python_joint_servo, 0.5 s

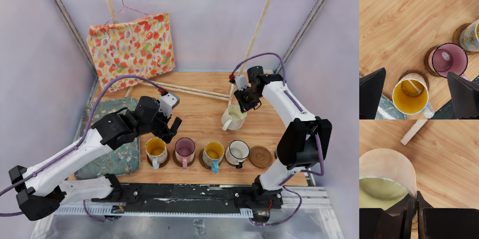R joints 6 98 84 -55 -6 -24, 361 -264 146, 32 14 -94, 51 -86 5, 6. L joints -50 65 67 -42 -7 -4, 216 75 257, 58 -51 -64, -67 -74 -2, 87. Camera -117 12 856, 51 2 -86, 2 -100 -2
right.servo_j([0.107, 1.719, 1.462, -0.966, -0.107, -0.426])
right.gripper.move(0.006)
left.servo_j([-0.875, 1.138, 1.173, -0.730, -0.125, -0.065])
left.gripper.move(0.087)

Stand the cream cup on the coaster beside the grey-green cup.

right.servo_j([-0.283, 1.648, 1.312, -1.048, -0.339, -1.315])
right.gripper.move(0.000)
left.servo_j([-0.827, 1.097, 1.235, -0.899, -0.107, -0.084])
left.gripper.move(0.090)
